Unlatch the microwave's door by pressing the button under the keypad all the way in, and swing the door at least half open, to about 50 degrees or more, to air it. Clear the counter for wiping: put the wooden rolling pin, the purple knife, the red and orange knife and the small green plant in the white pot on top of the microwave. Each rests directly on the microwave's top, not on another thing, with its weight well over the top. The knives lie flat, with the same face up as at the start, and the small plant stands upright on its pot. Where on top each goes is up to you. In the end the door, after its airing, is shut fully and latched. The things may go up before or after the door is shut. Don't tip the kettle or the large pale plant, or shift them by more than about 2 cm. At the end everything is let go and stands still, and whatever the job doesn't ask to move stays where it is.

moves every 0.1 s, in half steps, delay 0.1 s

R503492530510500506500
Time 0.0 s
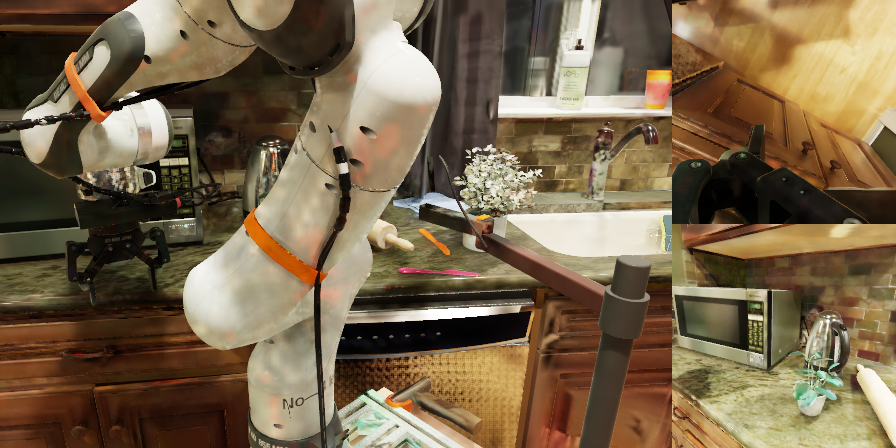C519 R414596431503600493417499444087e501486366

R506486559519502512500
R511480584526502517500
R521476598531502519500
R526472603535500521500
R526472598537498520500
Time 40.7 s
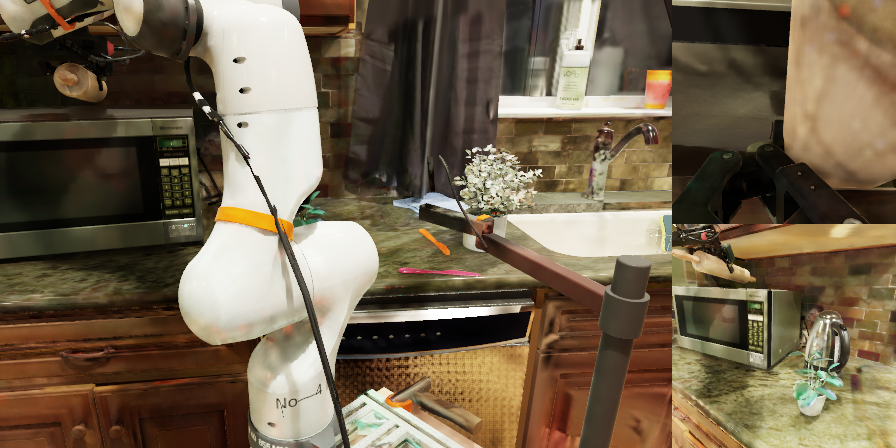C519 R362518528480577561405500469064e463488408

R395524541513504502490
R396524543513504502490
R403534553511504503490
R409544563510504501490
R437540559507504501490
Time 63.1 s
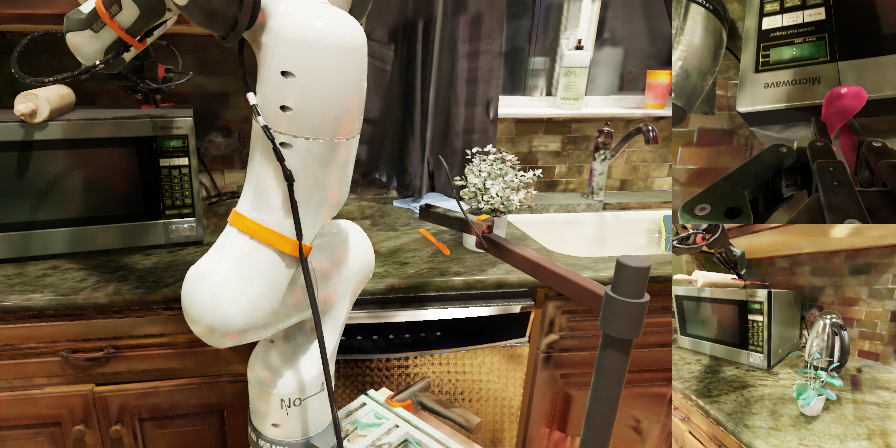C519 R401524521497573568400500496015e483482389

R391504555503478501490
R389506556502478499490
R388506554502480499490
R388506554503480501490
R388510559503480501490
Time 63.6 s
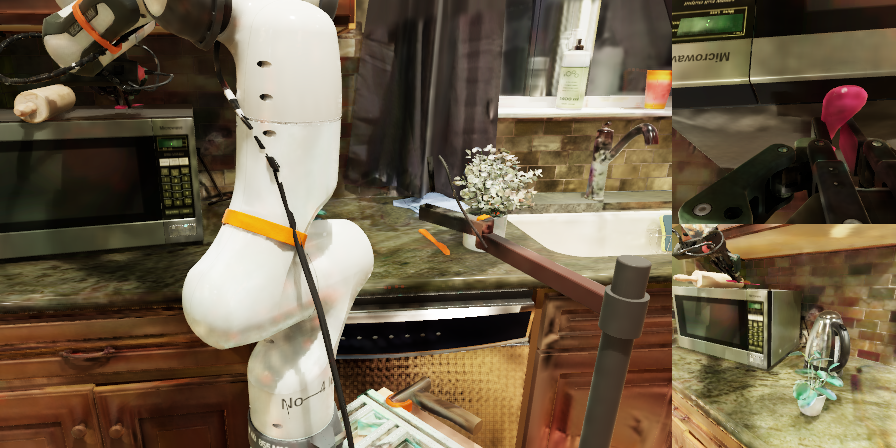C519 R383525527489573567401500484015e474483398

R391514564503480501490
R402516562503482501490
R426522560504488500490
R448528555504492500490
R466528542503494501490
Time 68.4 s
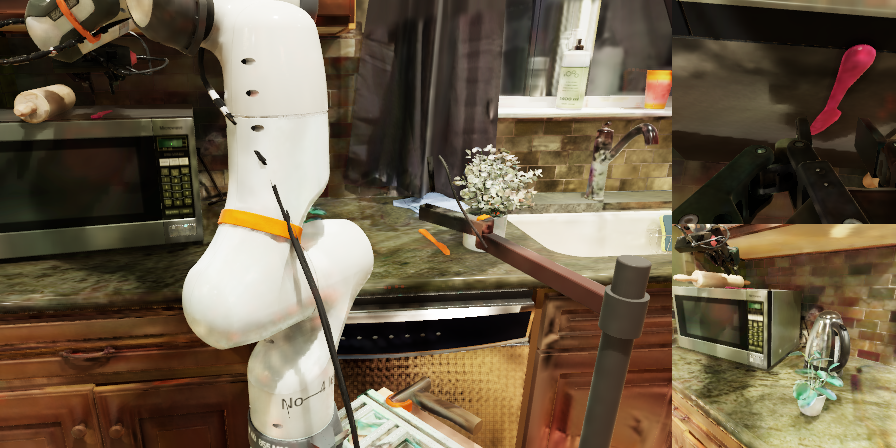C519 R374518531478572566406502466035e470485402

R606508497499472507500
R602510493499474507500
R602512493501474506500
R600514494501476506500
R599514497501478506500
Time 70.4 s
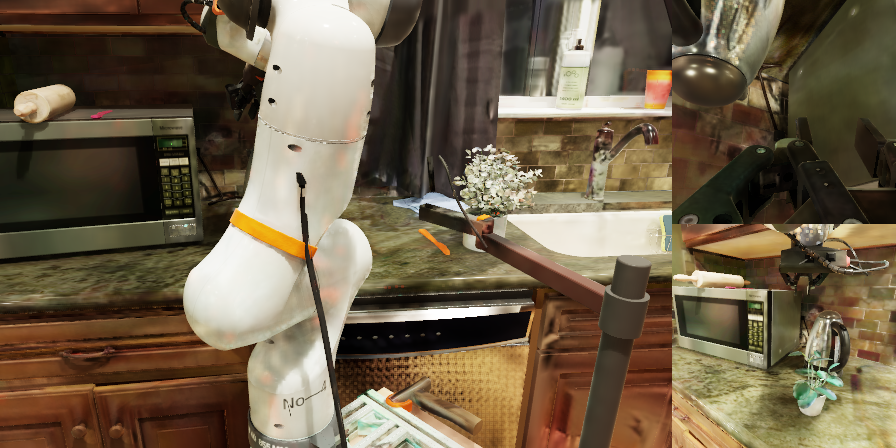C519 R449535544458572555421502438035e496483392

R579534510502510508500
R579534513504512507500
R581538516504516507500
R583540520504520507500
R582544523504524507500
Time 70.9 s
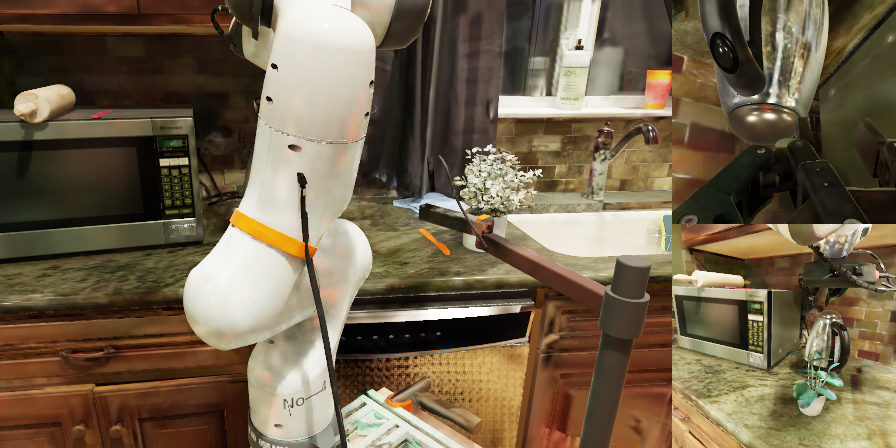C519 R464542546462572558417501444035e497483393

R584546526505526504500
R587550529505526504500
R590550529504526502500
R593550530504526502500
R593548530504528502500
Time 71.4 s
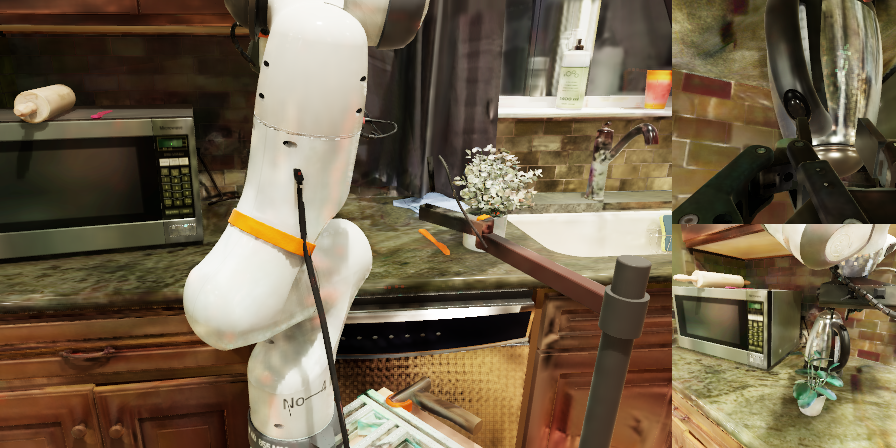C519 R479551550469571563410500456035e496483396

R590548529505528502500
R588550526504526500500
R589550523504526500500
R590550520504526500500
R591548510504526500500
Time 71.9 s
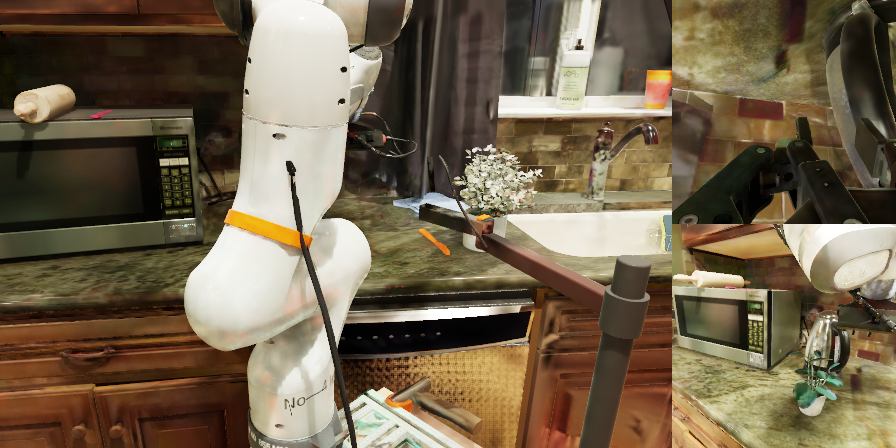C519 R494560553477571567405499468035e493483400

R592546503506524499500
R592544496506524499500
R592546487506524499500
R593548482506522499500
R593550477505522497500
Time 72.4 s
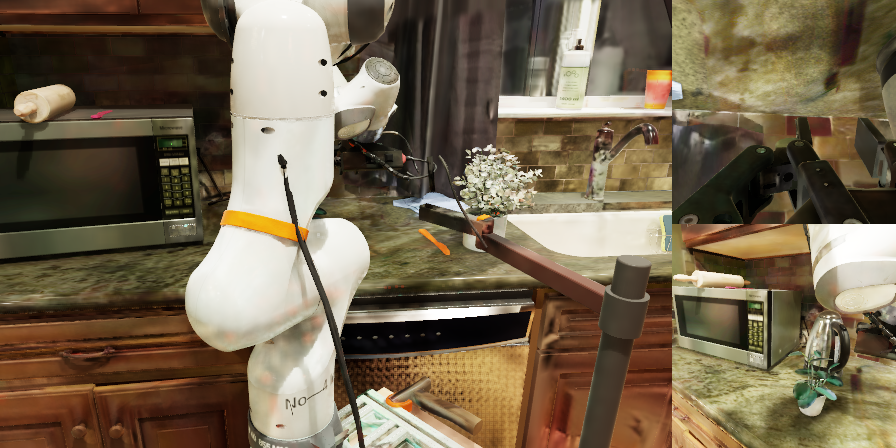C519 R510569552485570570402498481035e488484406

R595550473505522497500
R596550471505524497500
R598550470505524497500
R599550467504522495500
R599552467502522496500
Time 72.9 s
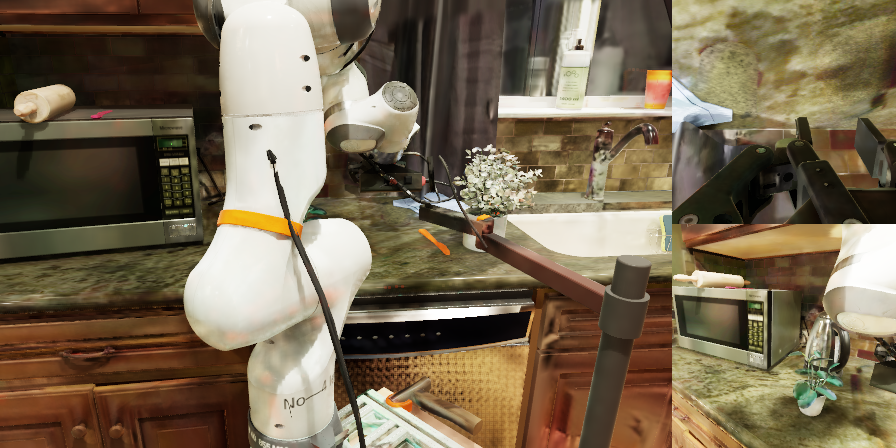C519 R523578548492568573400499491035e485485410

R596552466503520498500
R594552467504520500500
R592552468504520500500
R592552468504518500500
R586548469504518500500
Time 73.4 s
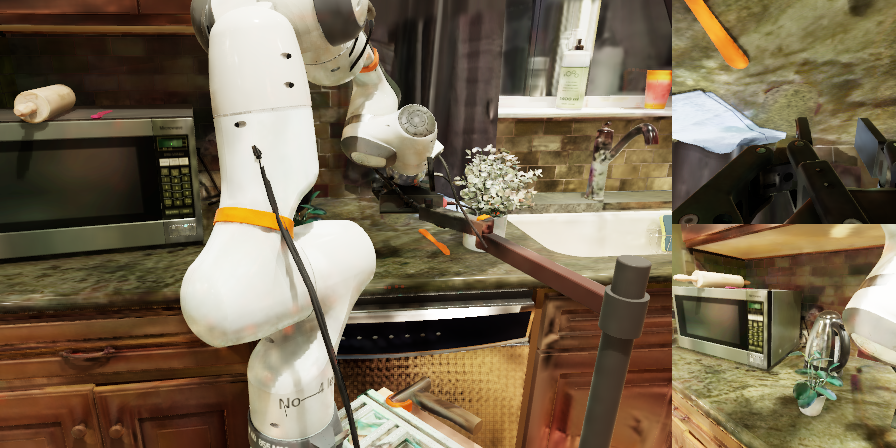C519 R539587542502567575400500502035e482487415

R579544473504516500500
R570536477504514500500
R550524483503510498500
R543518487503510498500
R538514490504508500500
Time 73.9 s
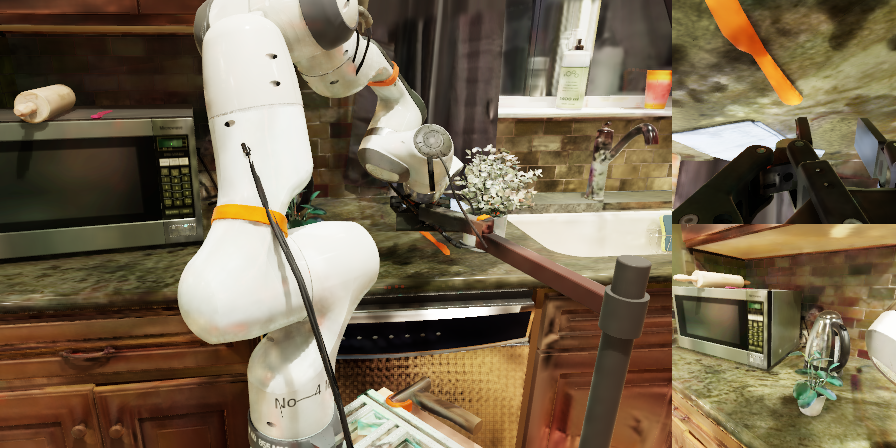C519 R550595537508566575400500510035e480490422

R538512490504508500500
R538510490504508500500
R536508491504508500500
R535506492504508500500
R533506493504508500500
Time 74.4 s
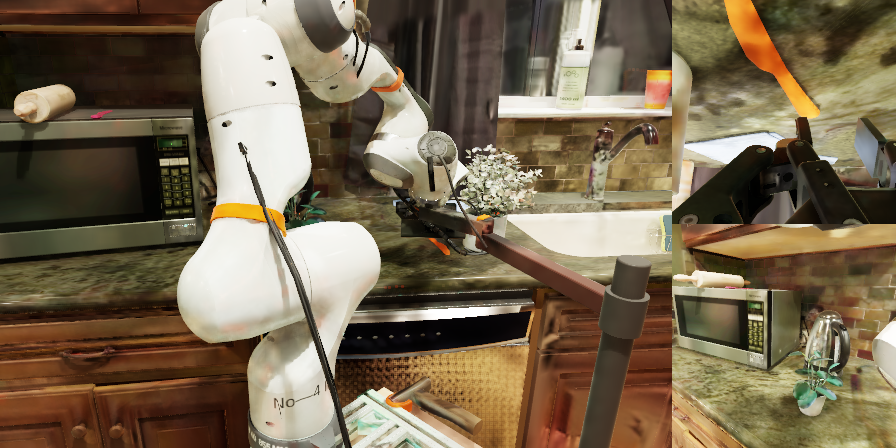C519 R553597536509566574401500512035e479491424

R535504492504508500500
R529502495507506501500
R526498497507506501500
R522496499506504499500
R520494498504504500500
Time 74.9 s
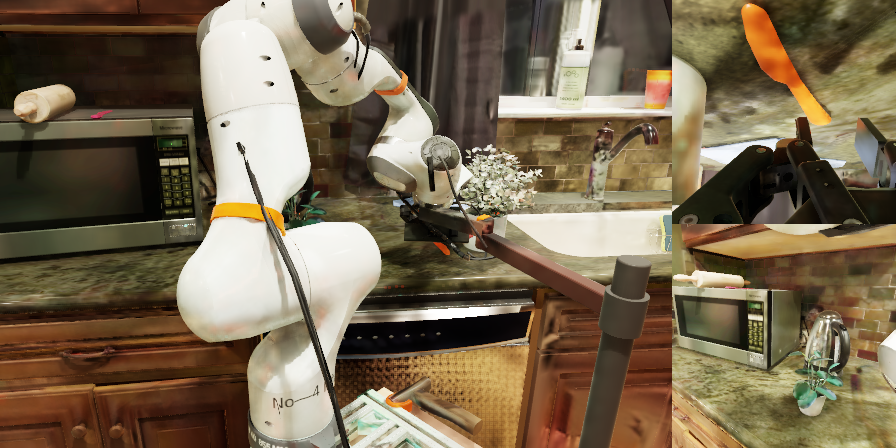C519 R555599535510566575401500514035e479492425

R518494499504504500500
R518494499504504500500
R516494500
R512496500
R505496502
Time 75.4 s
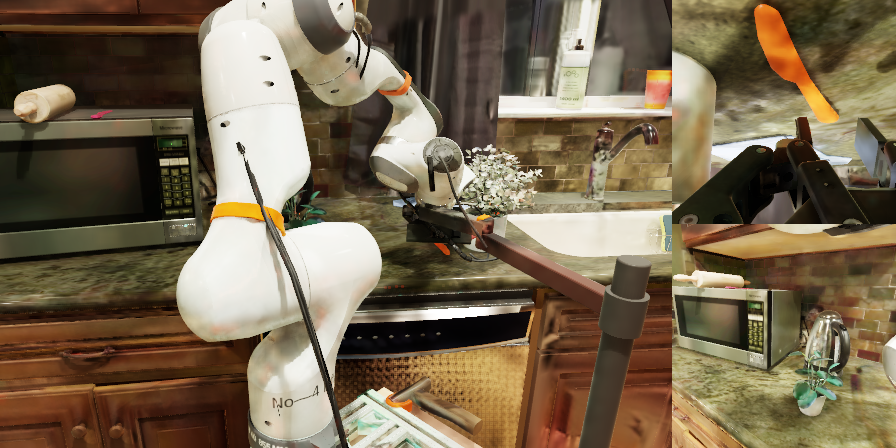C519 R557598534511565575401500515035e479492426

hold
hold
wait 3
R504520523
R510540545500502500500
R513548552
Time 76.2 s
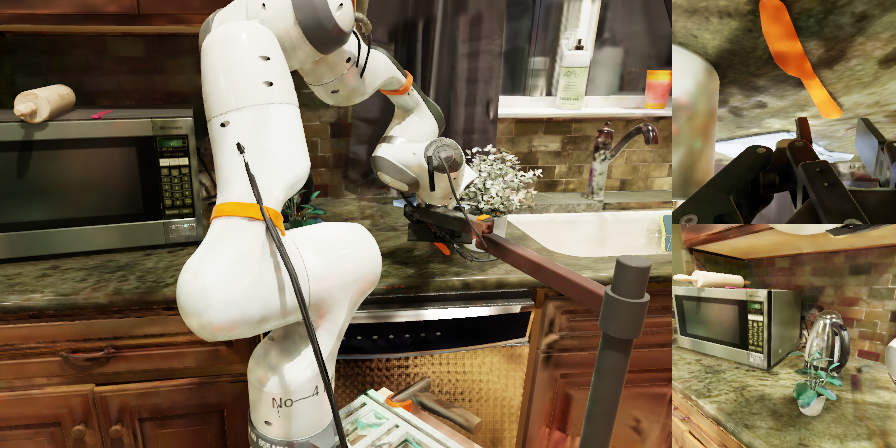C519 R558598536511564576401499515035e479493427

R513556543
R512556533
R509544520
R510532513
R507522508
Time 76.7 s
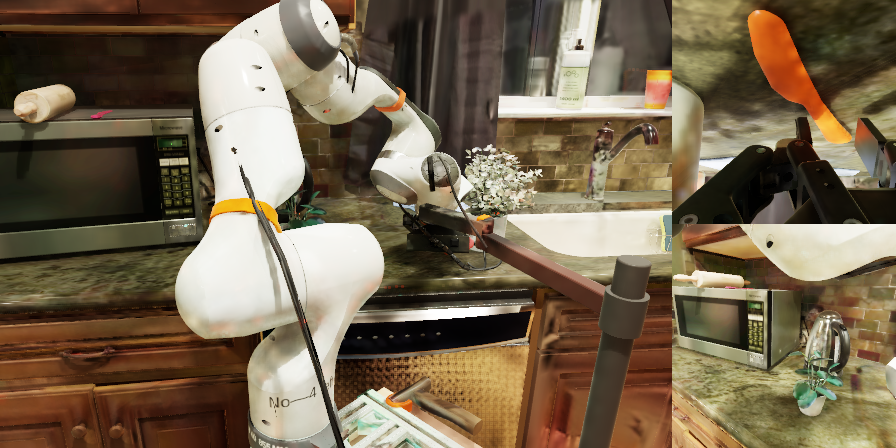C519 R559607542512564576401501515035e475501437

R505518504
R501514502
R500514500
R499514498498502504464
R499514498497500502464
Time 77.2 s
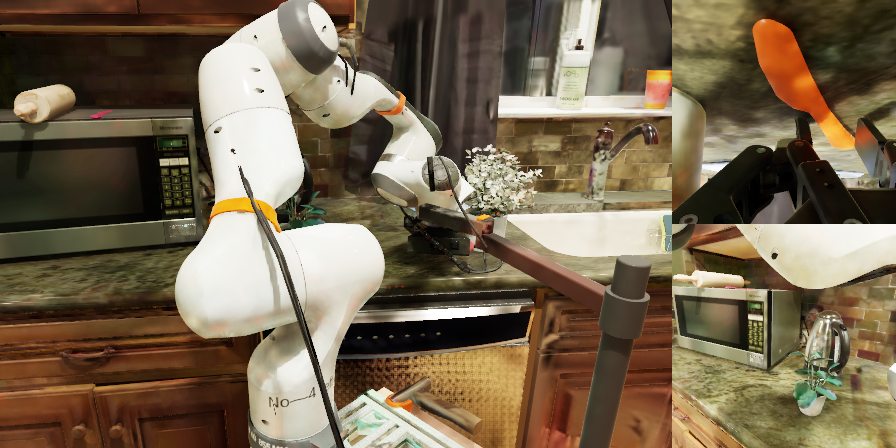C519 R560607543513563576401501516032e475502439

R499514498497502502467
R500514496497502502478
R502514495497502502483
R501514493497502502483
R499514494497502502483
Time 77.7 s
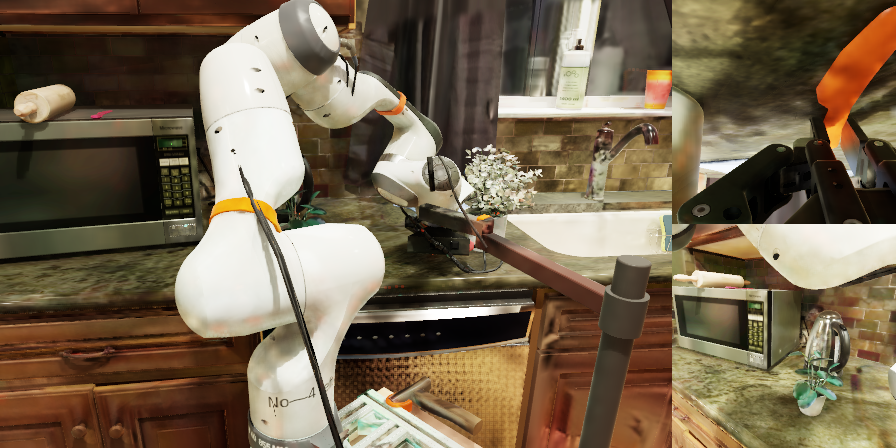C519 R560607544512563577401500516017e475502439

R499514494
R499514494
R498514492
R498514492
R498496492
R498476492
R495442480
R494408469
R491410473
R485424478
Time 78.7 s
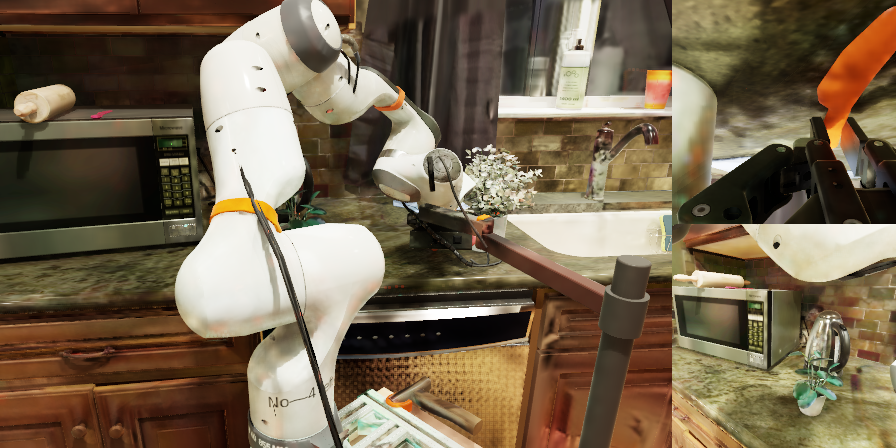C519 R561602543514565574401502517016e476500437

R481452479
R481472479
R483480482
R486482487
R490484494
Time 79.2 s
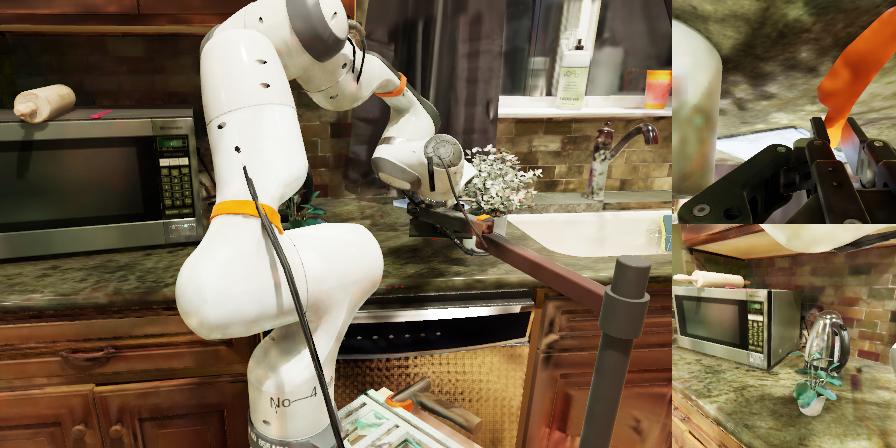C519 R560598540513565575401501517016e478496431

R496488498
R500492500
R503496501
hold
R504502502
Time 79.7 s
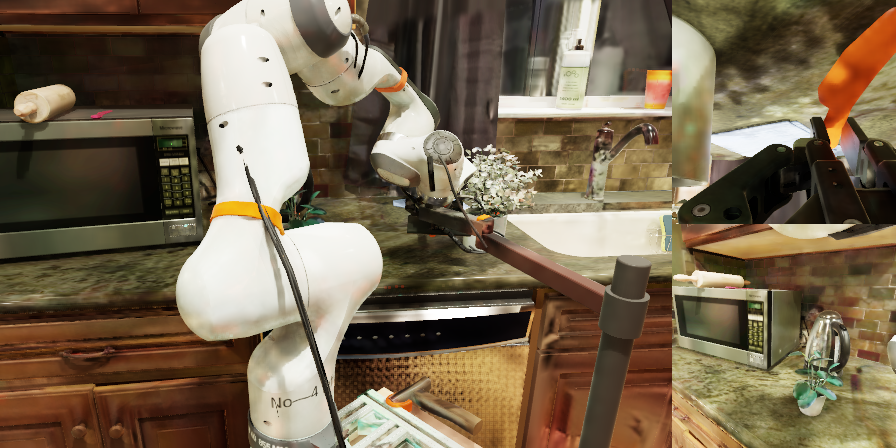C519 R559595540512564576401499516016e478493428

R502504503
R502504503
R502504503
R502504503
R502504503
R502504503
R502504503
R464474509499494498490
R425442517502486499490
R389412524504482500490
R370390523506480503490
R366384514507478505490
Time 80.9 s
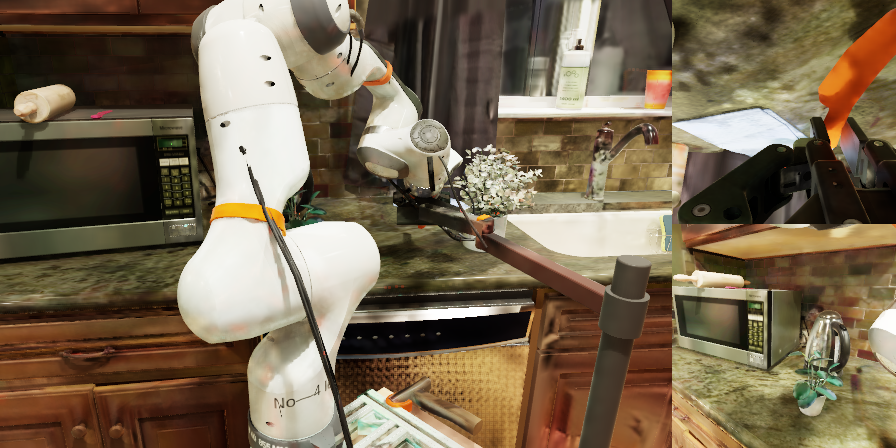C519 R549590543510566575401503511016e478491423

R365388505508476507490
R364394499508476509490
R360400497508476509490
R356402497508478509490
R355404495506478510490
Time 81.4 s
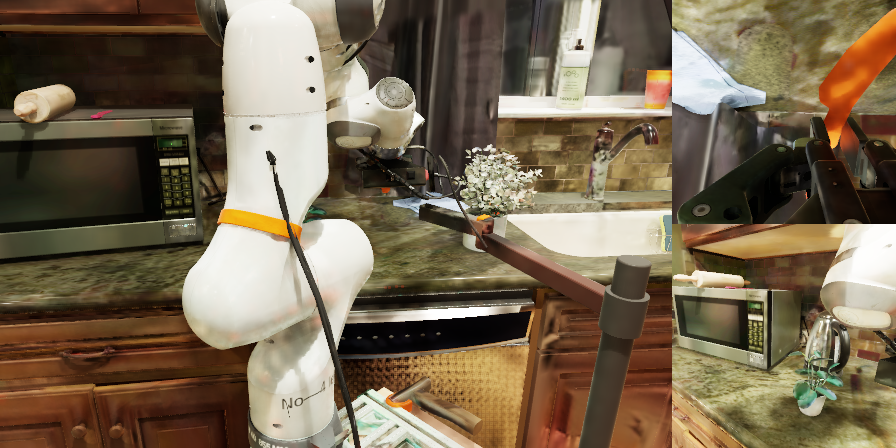C519 R523568549500564577400504496016e487484406

R364414492505480509490
R381424489504482507490
R389432487503484505490
R392434488500486504490
R399444488500488504490
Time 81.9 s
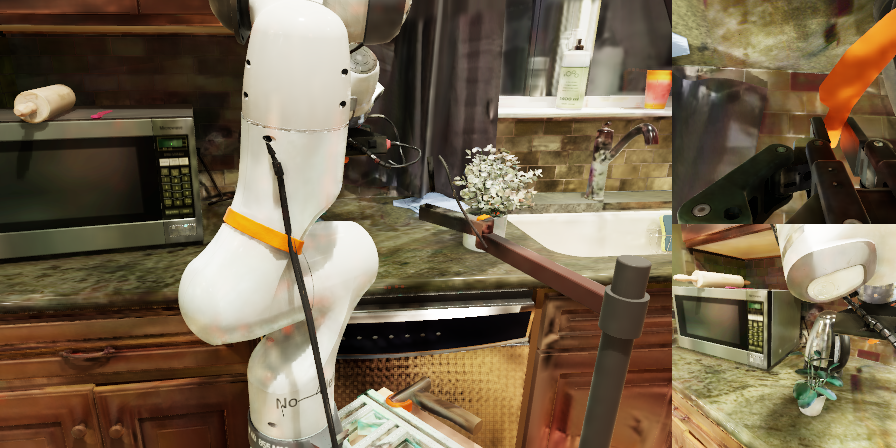C519 R499553552490561579401502485016e492483396

R410456487498490504490
R420466485496490505490
R425470485495490503490
R426470487493490504490
R424470488493490504490
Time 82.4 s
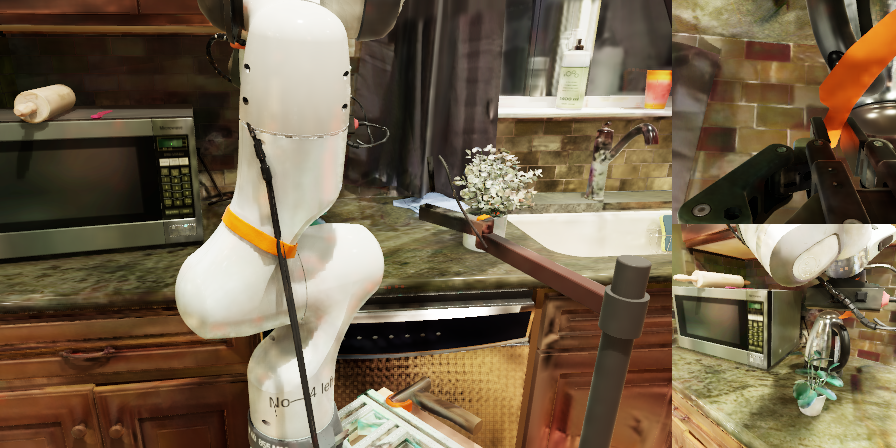C519 R480542553484558580402502479016e490482393

R423470491492492502490
R423472491492492502490
R424474492492494502490
R424478492492496502490
R423482491491498500490
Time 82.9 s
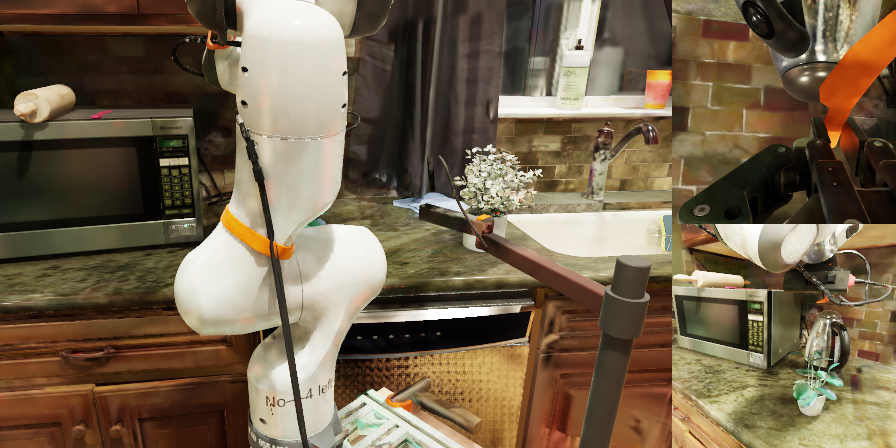C519 R461533552479557579403501474016e487482391

R426486491491498500490
R426490491490500499490
R427492493490500499490
R429492497490502499490
R428494499490502499490
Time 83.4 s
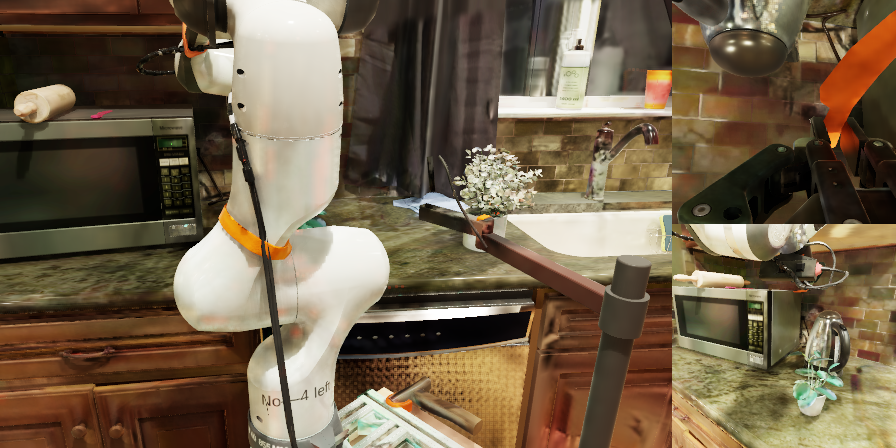C519 R444528550477557579404501472016e484482390

R428494502490504499490
R430494505490504499490
R430498505490506499490
R429500508490508499490
R430502510492508498490
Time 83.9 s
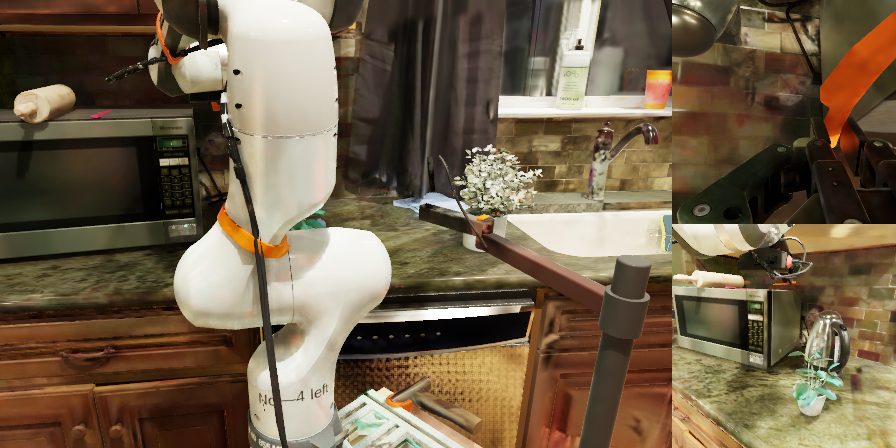C519 R426524548476558578404500471016e480482391

R430506510491512496490
R431510512489514497490
R431510512489518497490
R430510514490518499490
R428512515492520498490
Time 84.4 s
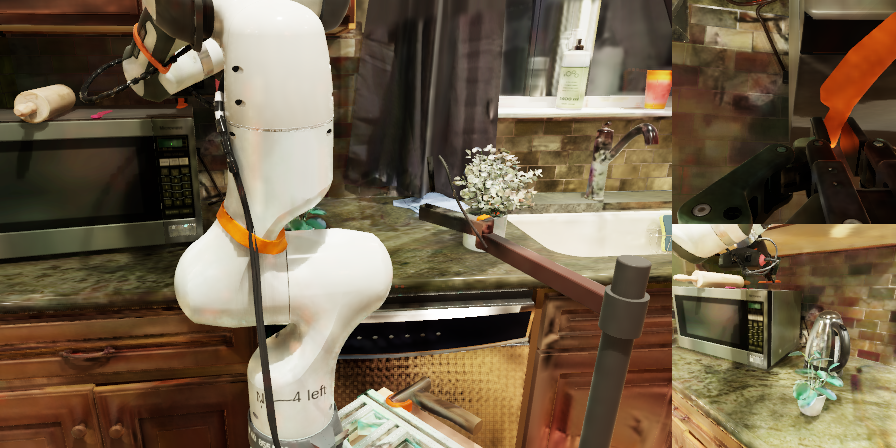C519 R408523546480560578403500475016e476483395

R429512517492522498490
R428512518492522498490
R426512519492522498490
R425512517492522498490
R422518524490522499490
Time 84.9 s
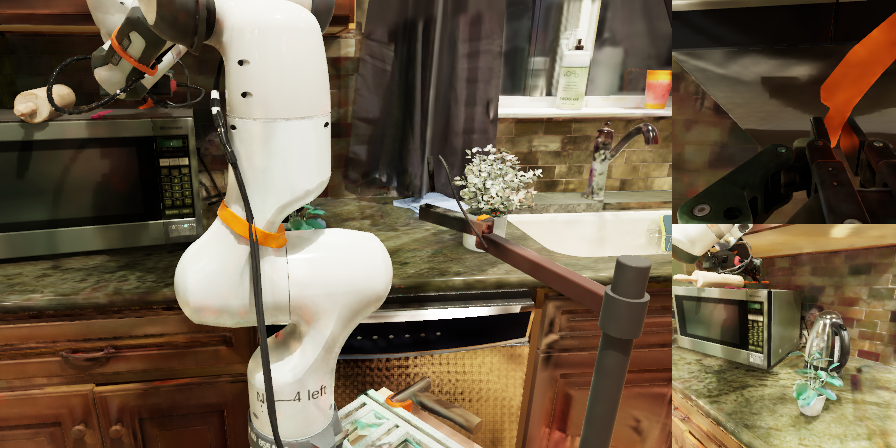C519 R391524545487561578401500484016e472484403

R419522528490522499490
R431524532492520498490
R457532538495514498490
R483538544495510498490
R506540538495508498490
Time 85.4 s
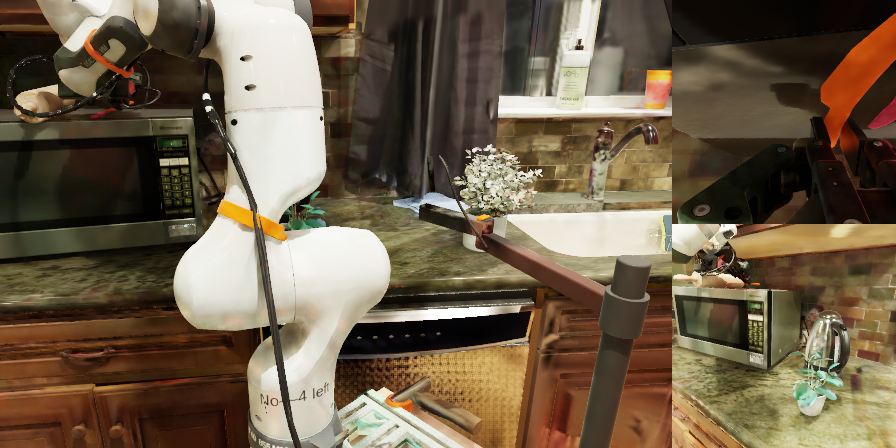C519 R376526546492563578400499491016e467488413

R516538528495508496490
R517526518495508496490
R517518513497508495490
R518512511497506495520
R518510511497506495520
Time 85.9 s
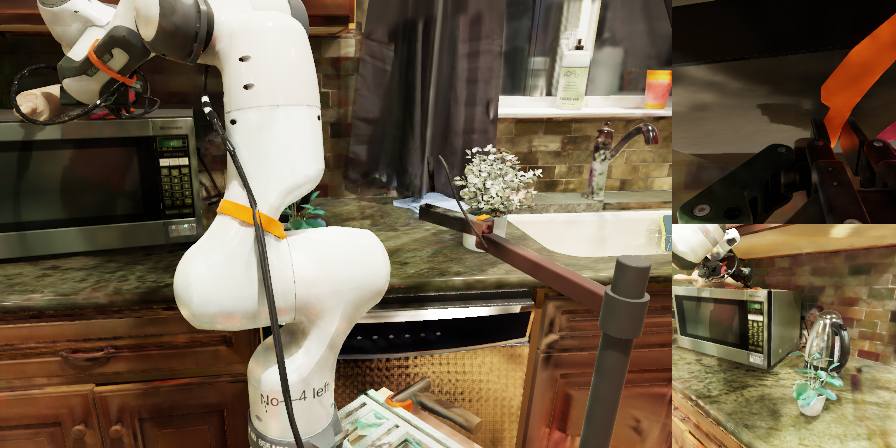C519 R375530549493563577400498492016e466490417

R517512509495506496520
R517512509495506496512
R514512508496506498500
R508508507
R506508503
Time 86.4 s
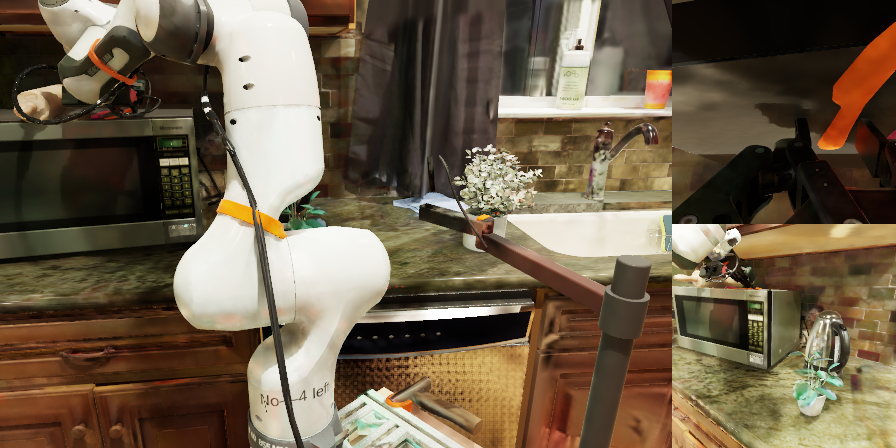C519 R377530550495564577400499494036e465491418

R503508501
R502508499
R502508499
R502508499
R502508499
R501486486
R501464474
R503430445
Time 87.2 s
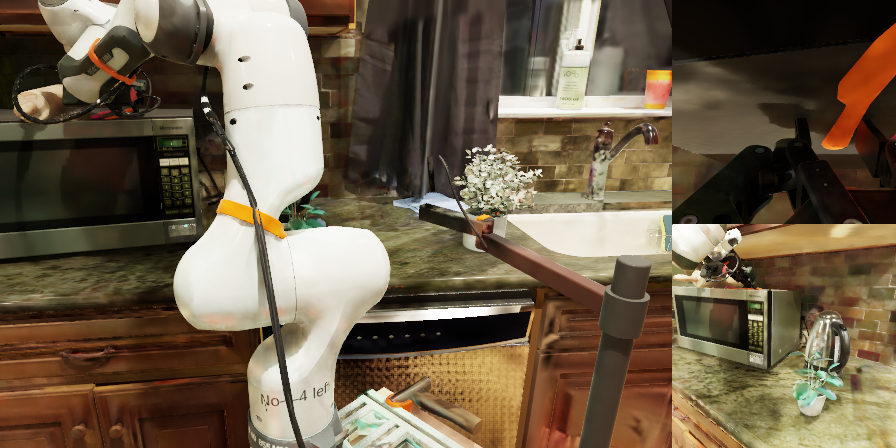C519 R377530550496564576400500495036e465490417

R504396417
R506404425
R508428440
R509462463502496496500
R509486479500494496500
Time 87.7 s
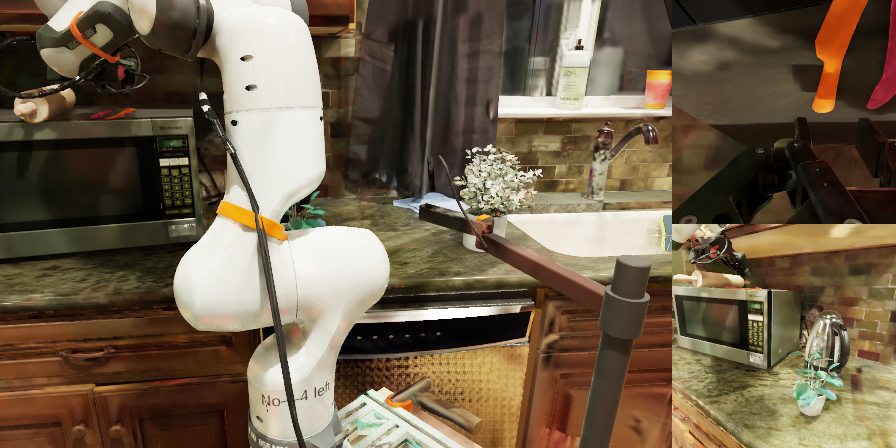C519 R377519542497564577400498497036e466488412

R507494484500494496500
R507490484500494496500
R508486486
R507486489
R507490492
